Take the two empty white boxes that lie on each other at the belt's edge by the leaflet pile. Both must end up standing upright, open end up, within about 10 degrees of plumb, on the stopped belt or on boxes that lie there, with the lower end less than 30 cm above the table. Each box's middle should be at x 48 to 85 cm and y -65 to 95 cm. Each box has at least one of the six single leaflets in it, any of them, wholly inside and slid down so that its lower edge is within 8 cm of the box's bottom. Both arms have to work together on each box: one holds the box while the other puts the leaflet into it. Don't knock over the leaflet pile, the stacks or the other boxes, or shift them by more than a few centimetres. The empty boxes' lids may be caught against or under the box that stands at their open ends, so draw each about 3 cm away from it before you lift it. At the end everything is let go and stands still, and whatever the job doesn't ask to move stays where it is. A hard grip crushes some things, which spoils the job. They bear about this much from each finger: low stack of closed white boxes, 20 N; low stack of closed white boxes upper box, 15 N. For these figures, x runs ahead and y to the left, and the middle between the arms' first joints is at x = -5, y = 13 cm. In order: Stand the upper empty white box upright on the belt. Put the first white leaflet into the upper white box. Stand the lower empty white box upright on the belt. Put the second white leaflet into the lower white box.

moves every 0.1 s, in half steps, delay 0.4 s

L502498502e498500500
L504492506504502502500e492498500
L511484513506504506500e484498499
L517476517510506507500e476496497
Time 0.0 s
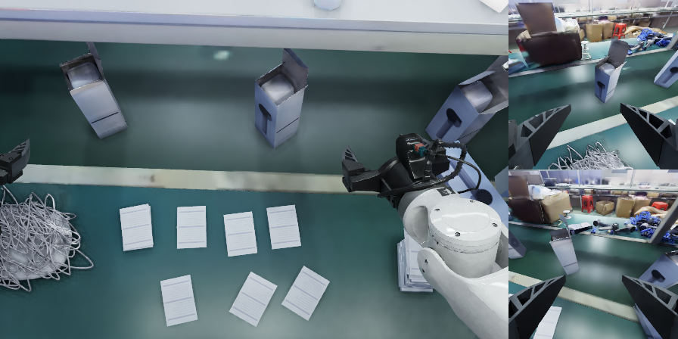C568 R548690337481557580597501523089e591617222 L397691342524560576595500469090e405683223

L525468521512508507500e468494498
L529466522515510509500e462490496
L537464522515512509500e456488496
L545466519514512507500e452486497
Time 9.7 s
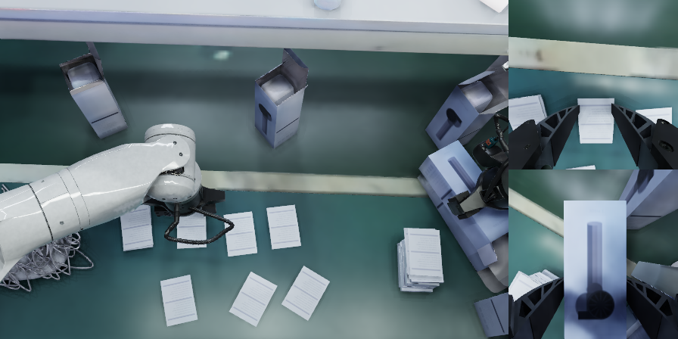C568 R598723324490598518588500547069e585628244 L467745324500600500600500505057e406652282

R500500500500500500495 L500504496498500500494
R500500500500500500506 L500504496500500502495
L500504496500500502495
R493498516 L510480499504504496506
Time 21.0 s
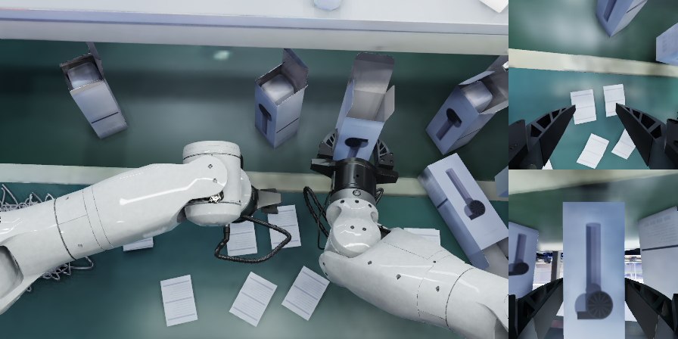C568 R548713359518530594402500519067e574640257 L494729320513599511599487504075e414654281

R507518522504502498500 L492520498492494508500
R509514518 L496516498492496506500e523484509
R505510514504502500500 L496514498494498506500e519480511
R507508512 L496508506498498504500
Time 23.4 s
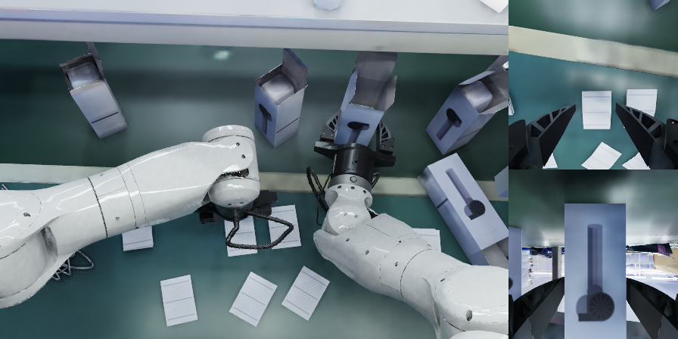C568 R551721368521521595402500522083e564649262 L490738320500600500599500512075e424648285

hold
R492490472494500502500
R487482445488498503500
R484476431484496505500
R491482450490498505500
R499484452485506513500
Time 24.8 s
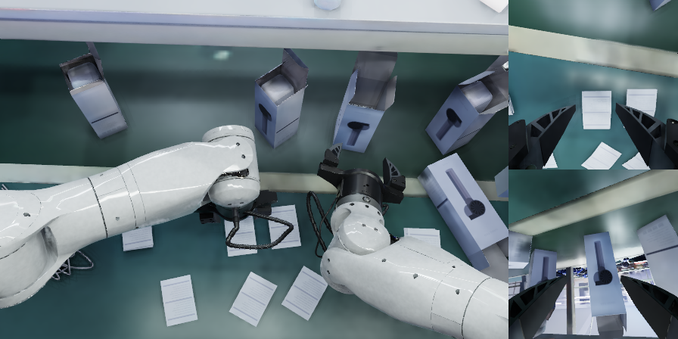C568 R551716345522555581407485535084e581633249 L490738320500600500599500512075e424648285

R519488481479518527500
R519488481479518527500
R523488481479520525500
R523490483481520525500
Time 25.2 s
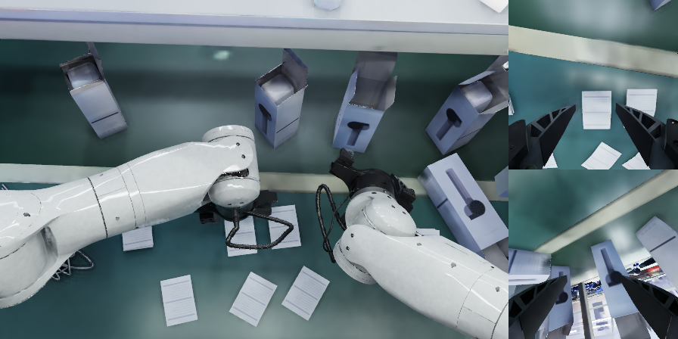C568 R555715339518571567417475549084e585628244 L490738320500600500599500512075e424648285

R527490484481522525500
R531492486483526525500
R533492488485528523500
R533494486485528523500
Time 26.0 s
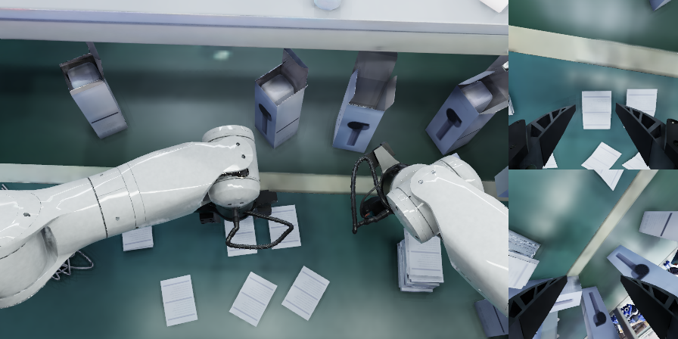C568 R562714330503592540450467580084e588623238 L490738320500600500599500512075e424648285

R538498496491534517500
R540500496493536514500
R540500498493538514500
R538502496493538512500
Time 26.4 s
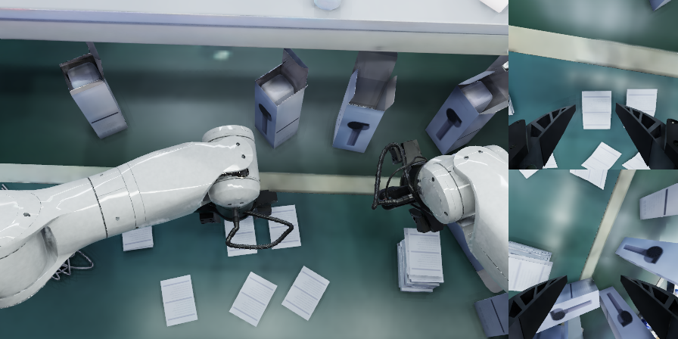C568 R569714328498595531474469591084e588622237 L490738320500600500599500512075e424648285

R540502498495538510500
R536504498495538512500
R538504498495538512500
R538504498495538510500
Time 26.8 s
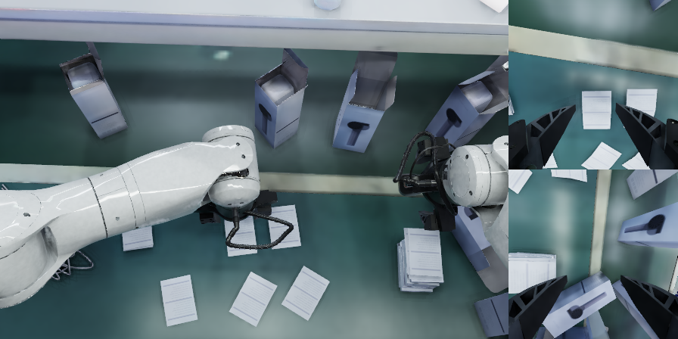C568 R577714327495596527503473596084e588622237 L490738320500600500599500512075e424648285

R536506498495538510500
R534508498495538510500
R534508498495538510500
R534510498495538510500
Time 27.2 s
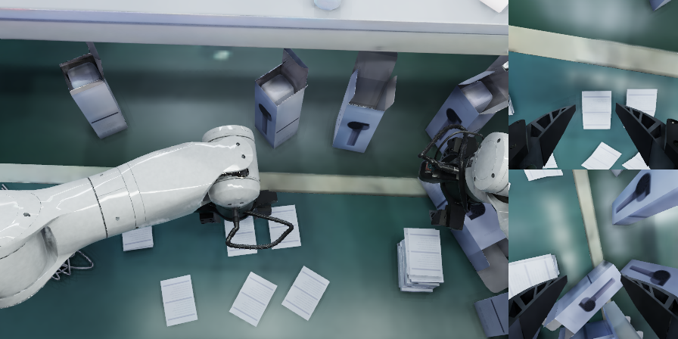C568 R584715327494597525531478592084e588623238 L490738320500600500599500512075e424648285

R534512498495538510500
R532516498495538510500
R530520498495538510500
R526524497494536508500
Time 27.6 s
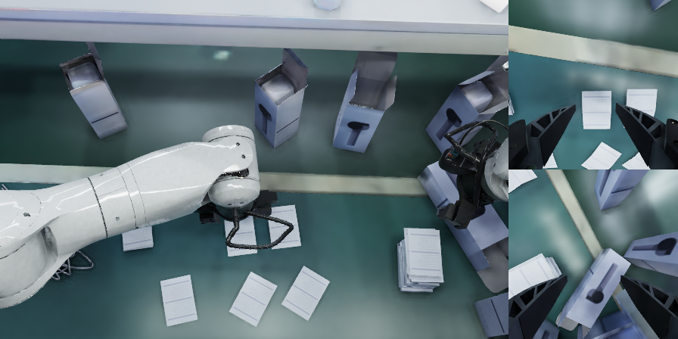C568 R591717326493597522560486579084e587624240 L490738320500600500599500512075e424648285

R520522497496530506500
R516520497496524504500
R510512499498514502500
R506510500498510502500
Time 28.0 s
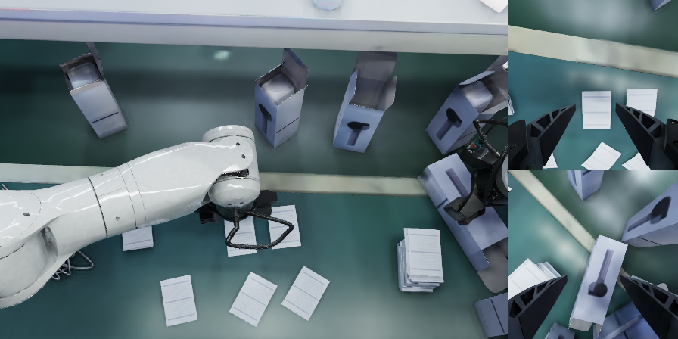C568 R596720325492598520577493563084e586626242 L490738320500600500599500512075e424648285

R506510500498512504500
R510512499498514504500
R510512499498514502500
R510512499498514502500
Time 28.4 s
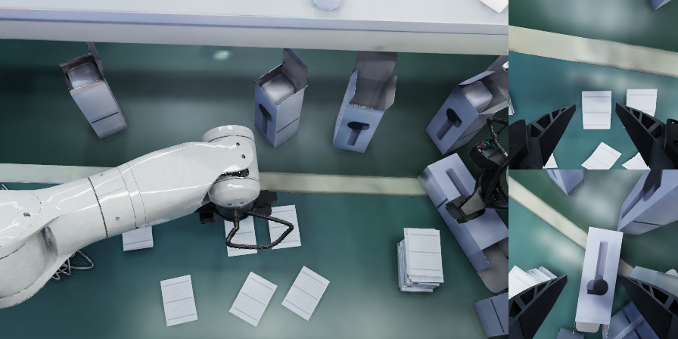C568 R598723325492598520584497553084e585628244 L490738320500600500599500512075e424648285

R506510500498512502500
R504506500498506500500
hold
hold
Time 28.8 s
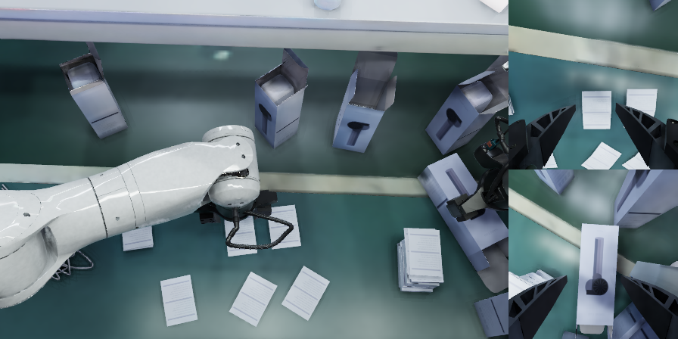C568 R600726325491598519590500544084e584629245 L490738320500600500599500512075e424648285

hold
hold
R506512500 L502510502
R510522497500502500500 L502522502
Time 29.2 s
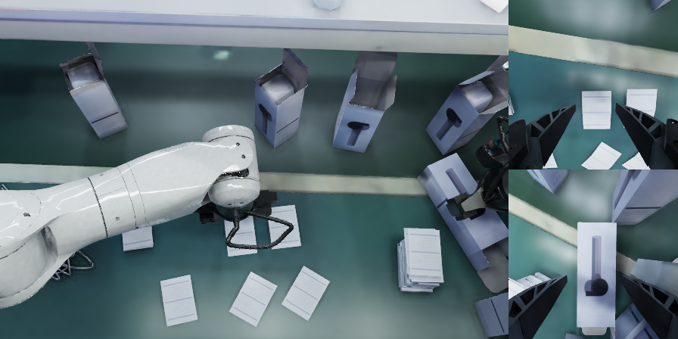C568 R600726325492598519590500543084e583630246 L490738320500600500599500513075e424649284

R506532496 L502526500
R502534498 L502526496
R500532500 L502522498
R500526498 L500518498
R500520498 L500512498
R500512498 L500508498
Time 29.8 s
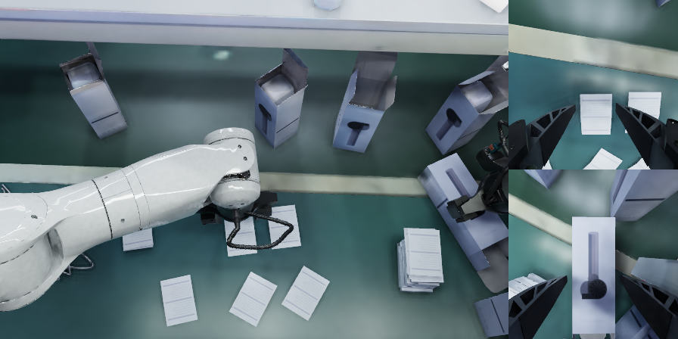C568 R601731325492598519591500542084e582632247 L491742320500600501599499513075e425649284

R500512500 L500506498
R500512500 L500506498e506492504
R500514500 L500506498e506492504
R500514500 L498504504
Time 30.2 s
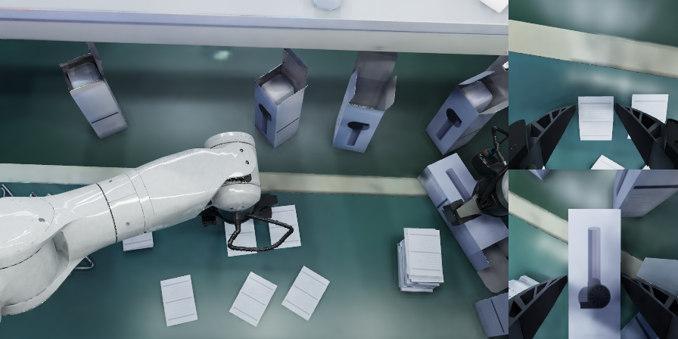C568 R601735324492598518591500542084e581634249 L491745320500600500599500513075e427650283

R500516498 L500506502
R500510498 L500506500
R500504500 L498504498
L498504498
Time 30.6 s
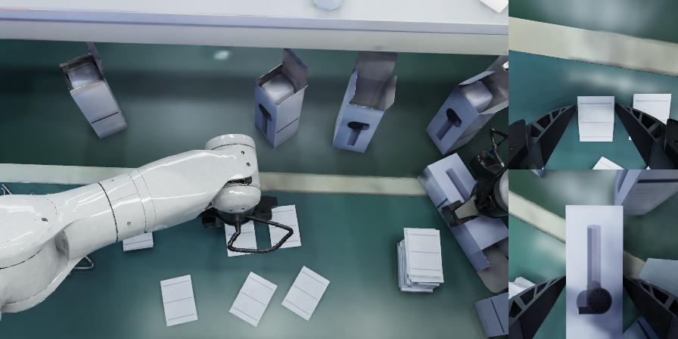C568 R602737325492598519591500542084e580635250 L491745320500600500599500512075e427649284

L498504498
L498504498
L498504498
L498504498
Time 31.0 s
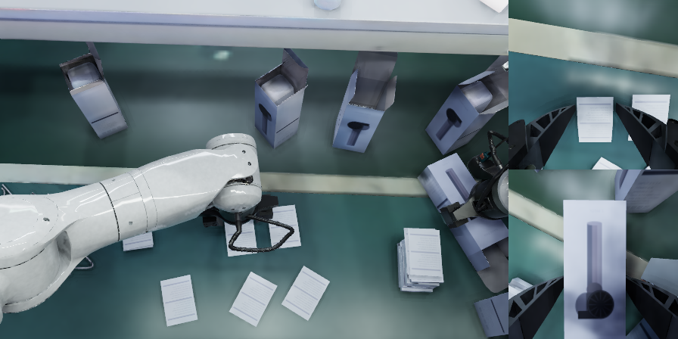C568 R601738324492598518591500542084e579636251 L491745320500600500599500512076e428649284

L498504498
L498504498
R500500500500500500495 L498504498498500500495
R500500500500500500495 L498504498498500500495
R500500500500500500493 L498504500500500500493
R500500500500500500493 L498504498500500500493
R500500500500500500493 L498504498500500500493
R500500500500500500493 L498506498500500500493
R500500500500500500493 L498504498500500500493
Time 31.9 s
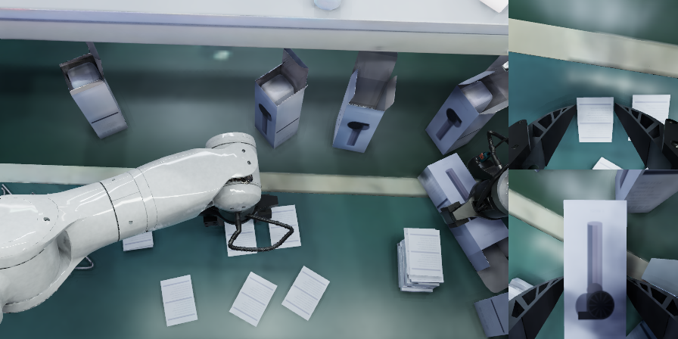C568 R601739324492598518591500542079e579636251 L491745320500600500599500512071e428649284

R500500500500500500493 L498504496500500500493
R500500500500500500493 L498506496500500500493
R500500500500500500493 L500506496498500500493
R500500500500500500495 L500504498498500500493
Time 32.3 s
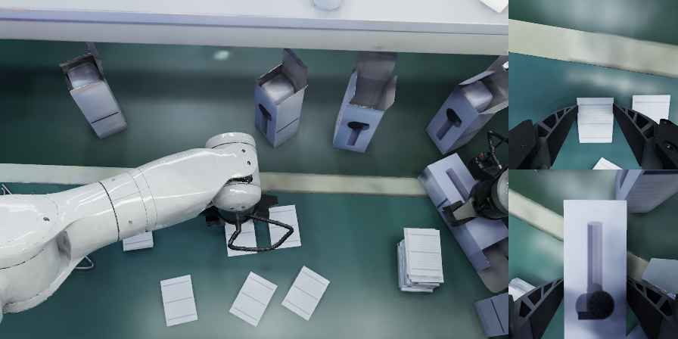C568 R601739324492598518591500542069e579636251 L491745320500600500599500512061e428649284

R500500500500500500495 L500504498500500500493
R500500500500500500506 L498502498500500502493
L498502498500500500495
L498502496500500500495
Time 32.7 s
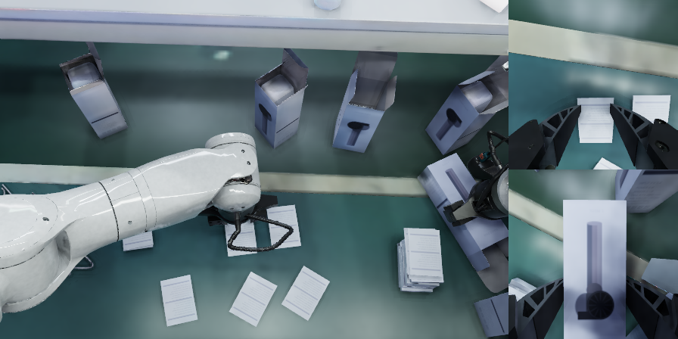C568 R601739324492598518591500542067e579636251 L491745320500600500599500512052e427649284

R493500516 L502480504504502498506
R486500531 L507458510508504494500
R476486537502496500500 L507444518512506491500
R472472534502492500500 L505442520512506491500
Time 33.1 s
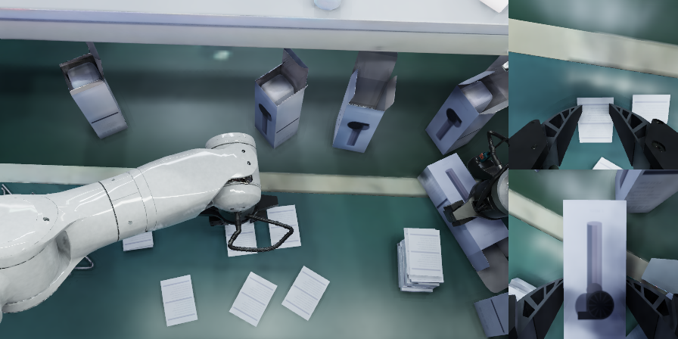C568 R601739324492598518591500542067e579636252 L491745320501600500599499512051e426649284

R475450515502488498500 L505452516510504493500
R478434499504482498500 L505460514510504493500
R484426493504480496500 L503464512508504494500
R490450495502486498500 L501474510506502496500
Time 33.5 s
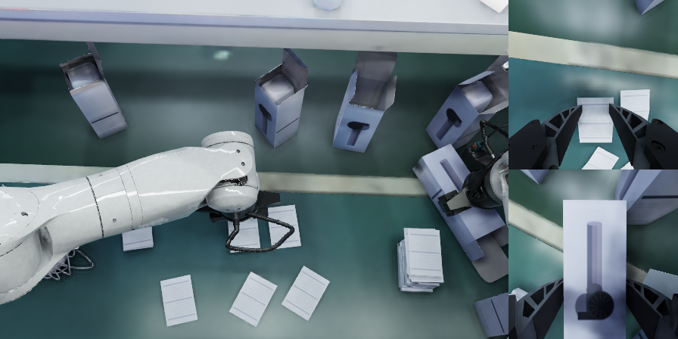C568 R598736331492598519590499544067e578635253 L493736322506600506599493508051e421647286

R468446494504478496500 L505466514508502494500
R451430487506468494500 L511454515512506491500
R435432488508464494500 L513448519513506489500
R435454486506466492500 L511452519511506489500
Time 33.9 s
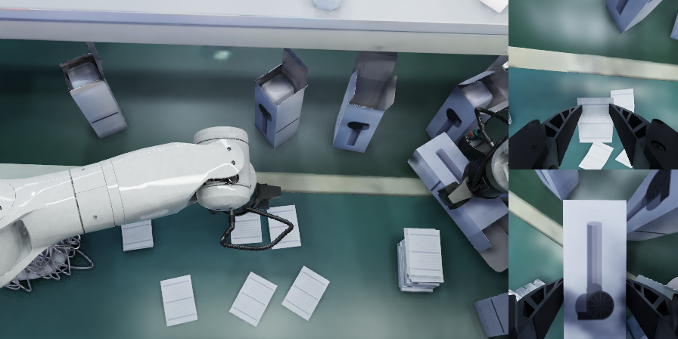C568 R594724331492598520584496554067e583629248 L494730324510599511599489505051e416644287

R449476487504476496500 L505466514508504494500
R445482489504476496500 L505468516510504493500
R439484487504472492500 L509464516512506491500
R444486493504476494500 L507470514510504493500
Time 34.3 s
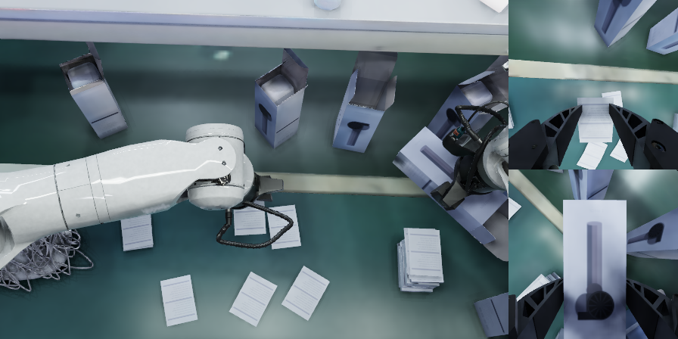C568 R584713328493597522569489571067e587623241 L497721326518597518598482500051e412641288

R445490491504474496500 L507470514510504493500
R439490487506470494500 L511466515511504489500
R443492489504476494500 L507472516510504491500
R449494489504474492500 L507472516510504493500
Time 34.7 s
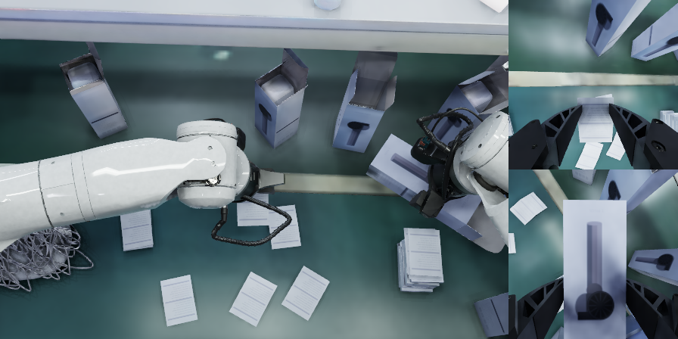C568 R572710327492597523555485582067e588622239 L498715328523595523597478495051e409639289

R445496489505466490500 L511464517512506491500
R439498483505462490500 L513458517513508487500
R445498481505462490500 L511460519513506487500
R451500481505462488500 L511464519513506489500
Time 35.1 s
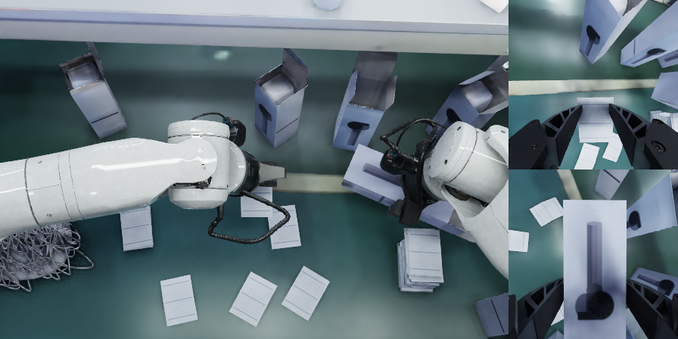C568 R563709325494597525539479590067e588621238 L500710331529591529596473490051e406638289

R457500482505464488500 L511462519515506489500
R461502482505464488500 L511462519515508489500
R465504482505462488500 L511464519513508489500
R469506482503462488500 L511464519513506489500e486506493
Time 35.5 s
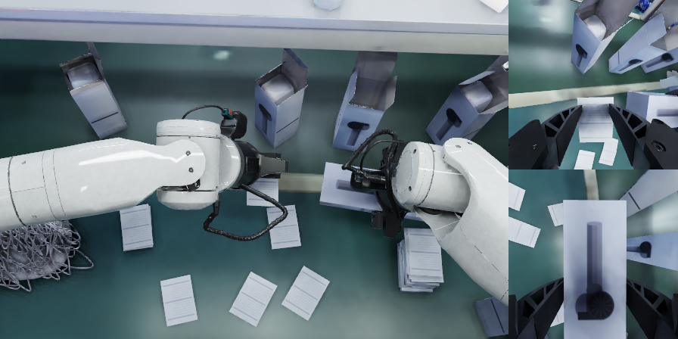C568 R552708322495596528511473596067e588621238 L503702334538586535592466483051e402636289

R471504482505464486500 L513464517513506487500e486508493
R473504481505464486500 L517466513511506487500
R473506479505464486500 L515468515513506489500
R479506483505464486500 L519466517513508489500
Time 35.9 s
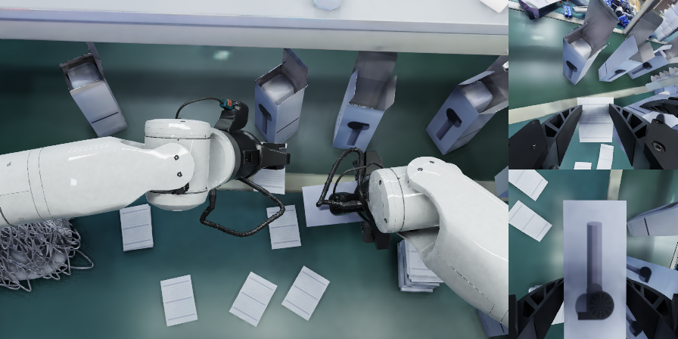C568 R544709319496595531479469593067e588621238 L507693338548577542588460473051e399636289

R479508481505464486500 L521468517513508489500
R483508481505464486500 L523470517512506491500
R481508479505464486500 L523476515510504491500
R483508481505464486500 L527480511508502494500
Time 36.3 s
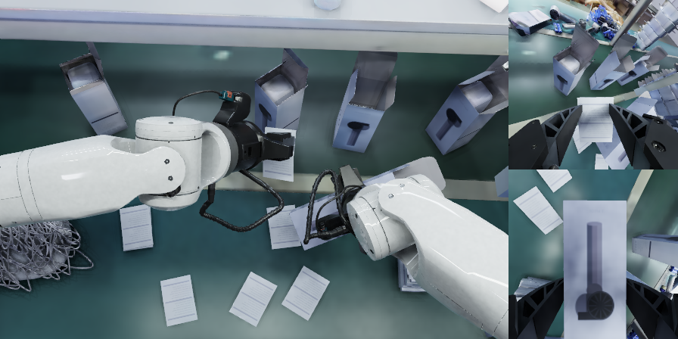C568 R540711316497594534455469584067e588621238 L510688340555570545583456465051e398636288

R483510479505464486500 L526488505506502496500
R483510479505466486500 L528494502
R481510479505466488500 L526498501502502498500
R481510481505464488500 L526500499e522514499
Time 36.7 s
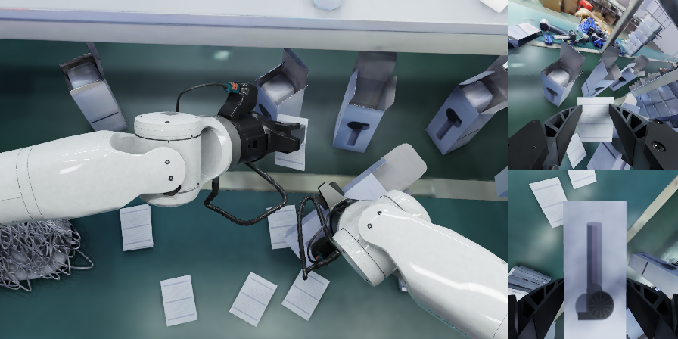C568 R536712313498593538432471567067e588621237 L515683342561563548579454460051e399636288

R483510479505464486500 L524504499e522516499
R483510479505464486500 L524506497
R481510479505464486500 L524506497
R489506487504480492500 L514502499
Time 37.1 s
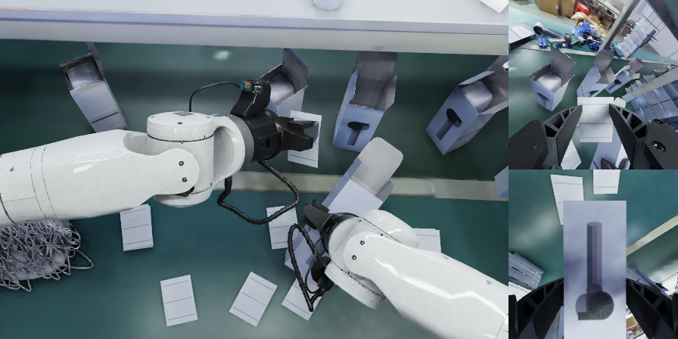C568 R533714310497591542414476546067e588621236 L520682343563561548578454457051e402636289

R489504489504484494500 L512504499
R489504491504478492500 L512504501
R489506485502478492500 L514504499
R496504492502488496500 L508504500
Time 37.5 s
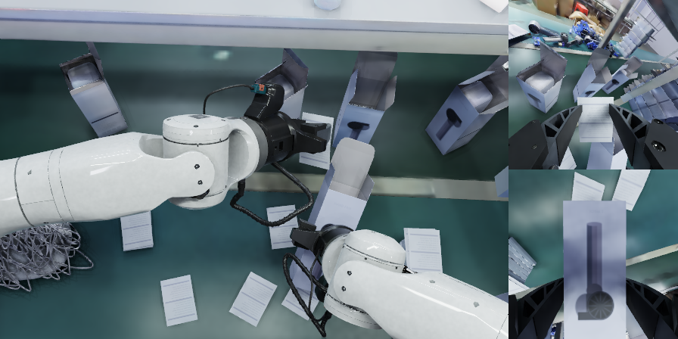C568 R530715307496590544405484525067e589622235 L524683342563561548577453457051e406638289

R494504492502488496500 L506504500
R491504490504484494500 L508506500
R489504489504482494500 L512506499
R491504488502484494500 L512506499
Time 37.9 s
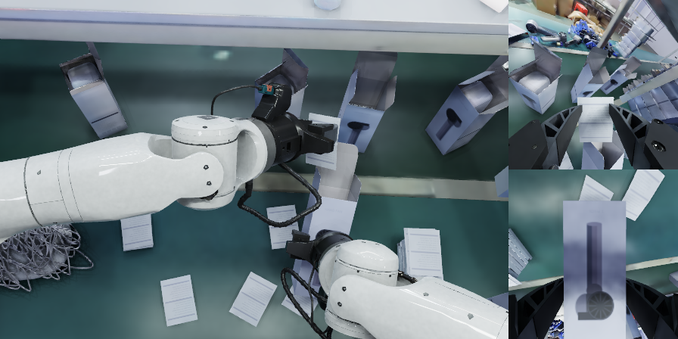C568 R528716306495589546401489511067e589622235 L527683342563561548578453457051e408638289

R496502492502492496500 L506502500
R498500496
hold
hold
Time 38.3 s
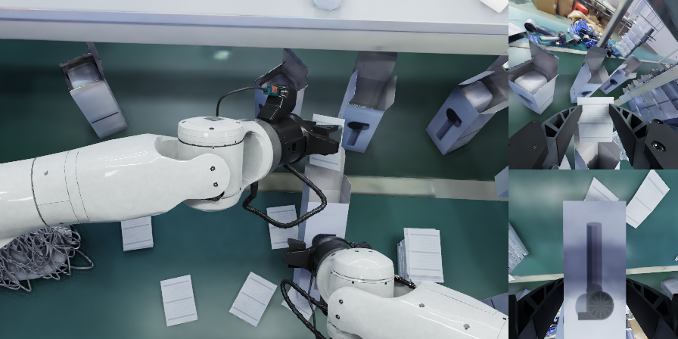C568 R527717304494588547400493500067e589622235 L529683342563561548578453457051e410639289

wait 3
L499512488
L499520476
L498532462
L496536460
L496536460
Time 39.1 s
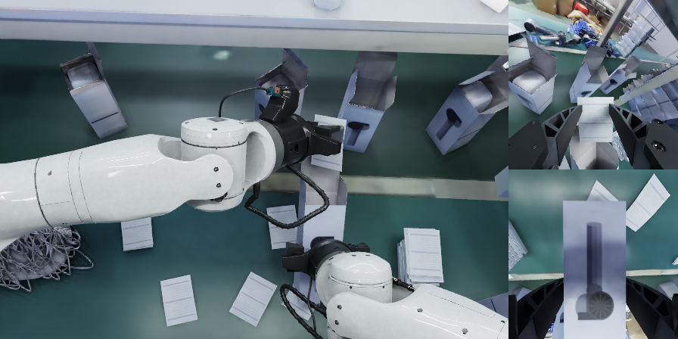C568 R527717304493588547400493499067e589622234 L529684341563561549578454458051e410639289

L496532464
L496526472
L497516484
L497512488
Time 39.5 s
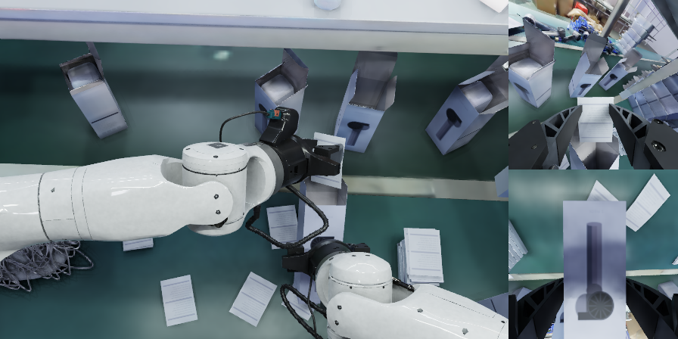C568 R527717304494588547400493499067e589622234 L529691333563561548578454457051e409643288

L497512488
L497514484
L495512488
L495510490
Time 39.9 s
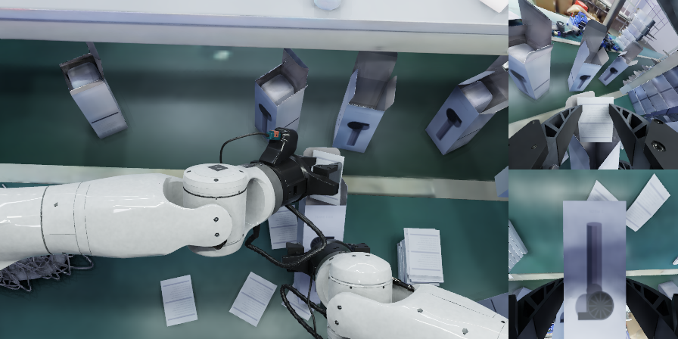C568 R527717304494588547400493499067e589622234 L529693330563561548578454458051e409645287

L495510490
L497510490e498514492
L498510492e498514492
L498506496
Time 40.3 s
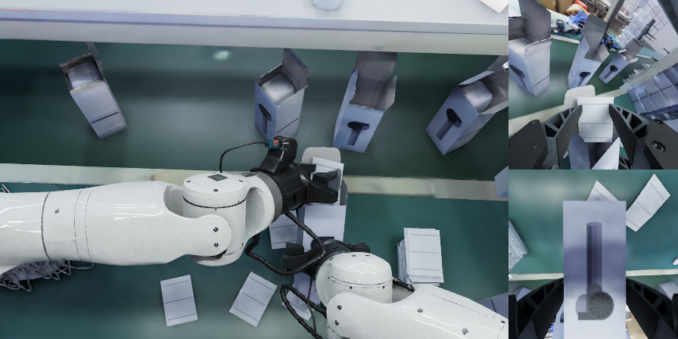C568 R527717304494588547400493499067e589622234 L528695327563561548578454458051e408646286

hold
hold
hold
L498498500500498500524
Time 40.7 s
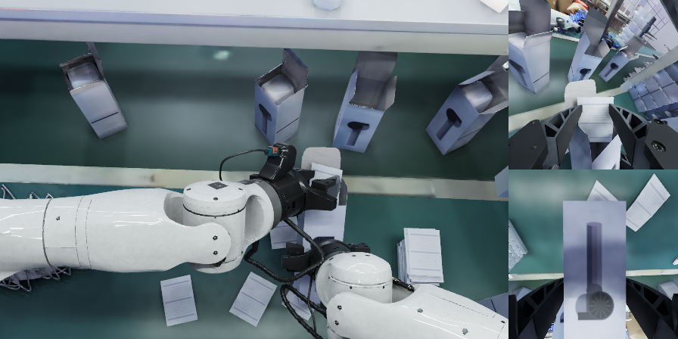C568 R527717304494588547400493499067e589622234 L528697326563561548578454457051e408648285

L500498500500498500524
L502498500500500500515
hold
hold
hold
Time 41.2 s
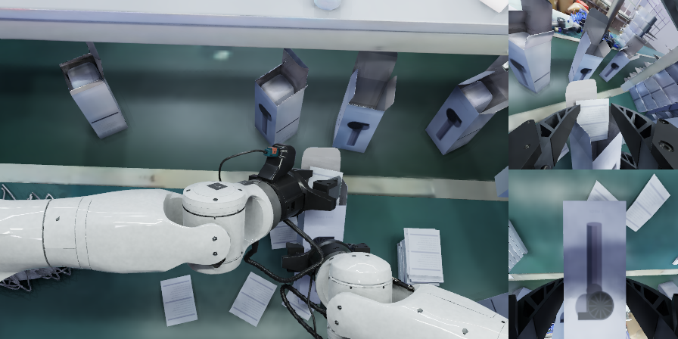C568 R527717304494588547400493499067e589622234 L528697326562562548578454458073e408648285

hold
L481478489
L463458480
L451448477
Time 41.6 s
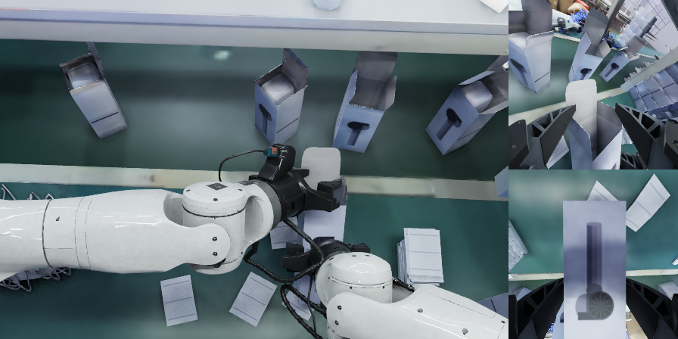C568 R527717304494588547400493499067e589622234 L528697326562562548578454458074e407647285

L465466488
L456480496
L436486500
L420486501
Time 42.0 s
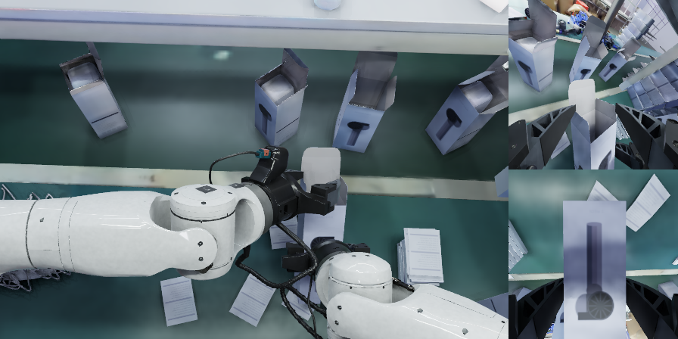C568 R527717304494588547400493499067e589622234 L523690322562562548578454458074e402646285

L448492501e451500481
R475498515508498500500 L450498507e453502477
R448494531516498499500 L438504505
R430494536518496501500 L420506510
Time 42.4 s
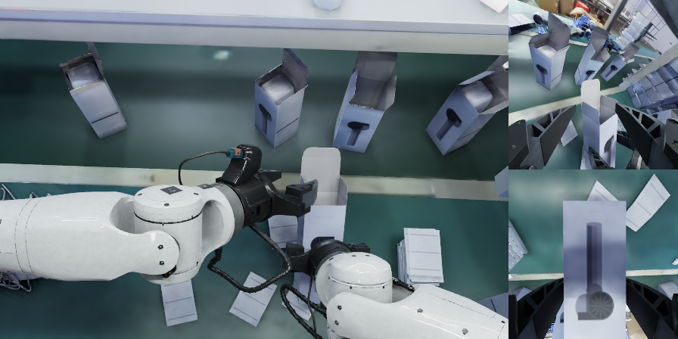C568 R527717304494588547400493499067e588623236 L511687321562561548578454458074e391644282

R455498523512496501500 L444506507
R457498524512496499500 L446506509
R450496533516498499500 L438508509
R432494536520496501500 L421512516
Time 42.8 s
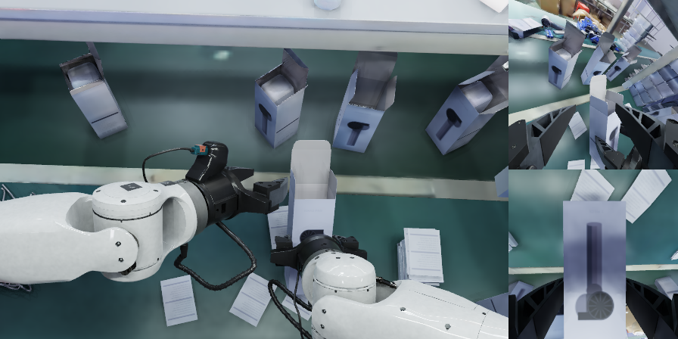C568 R519715309493583556400494498067e586625241 L501687322563561548578454458074e382642278

R455498523512498501500 L445508511
R455500523512498501500 L444508509
R450496535518498499500 L438508507e455490456
R434494538520496499500 L421514514e451488449
